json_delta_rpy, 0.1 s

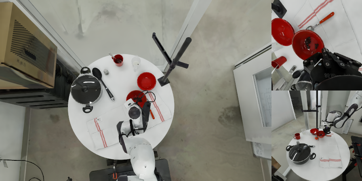R 588 -137 131, 14 -3 -99, -94 31 -15, 2. Camera 470 -126 1424, 20 -3 -98, -16 -99 0

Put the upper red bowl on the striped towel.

{"arm": {"position": {"x": -6.9, "y": 5.1, "z": -2.0}, "grip": 0.00}}
